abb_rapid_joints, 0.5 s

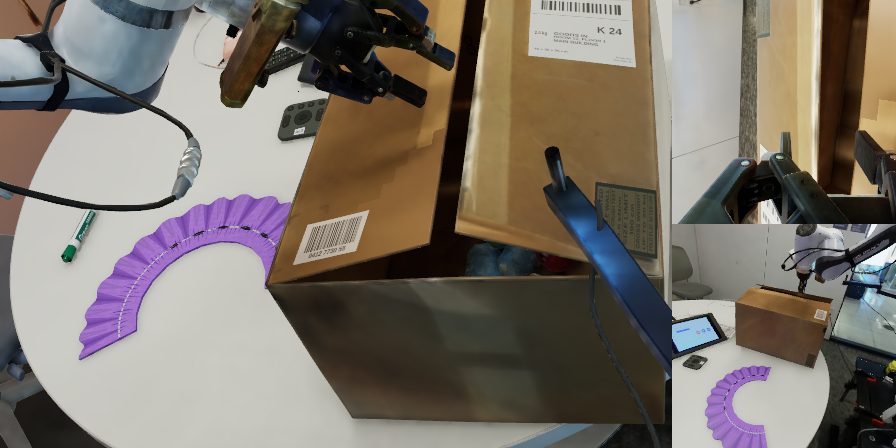R joints 13 13 -24 -112 -47 126 11, 603 -238 361, 5 -69 -73, -10 72 -69, 51. Camera -4 -561 871, 56 48 -67, 31 -88 -36
MoveAbsJ [12.9,12.9,-23.6,-112.2,-47.3,125.7,11.3], vmax, fine, tool0;
g_MoveTo 51.2;

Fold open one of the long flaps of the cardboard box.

MoveAbsJ [12.2,14.7,-24.3,-111.3,-49.5,128.8,13.0], vmax, fine, tool0;
g_MoveTo 50.4;
